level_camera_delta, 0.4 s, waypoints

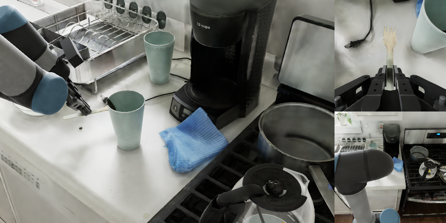R -208 607 812, 42 89 18, 39 0 -92, 11. Camera 684, 0 61 79, 100 0 0

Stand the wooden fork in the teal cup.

R531349485507530533489
